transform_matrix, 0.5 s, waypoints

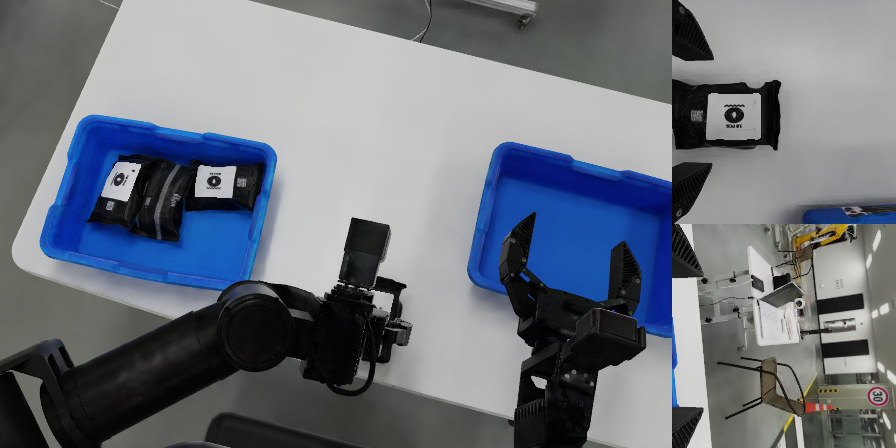R 452 -213 282, 98 -3 -18, -4 -99 -9, 103. L 307 0 100, 26 -8 -96, -1 -100 8, 87. Camera 152 -1 1013, 29 8 -95, 25 -97 0
right matrix: 0.173 -0.042 0.984 0.452 -0.098 -0.995 -0.025 -0.213 0.980 -0.093 -0.176 0.282; gripper: 0.103
left matrix: 0.966 -0.014 0.257 0.307 0.007 -0.997 -0.080 0.000 0.258 0.079 -0.963 0.100; gripper: 0.087

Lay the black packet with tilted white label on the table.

left matrix: 0.966 -0.017 0.258 0.347 -0.003 -0.999 -0.053 0.189 0.259 0.050 -0.965 0.127; gripper: 0.073
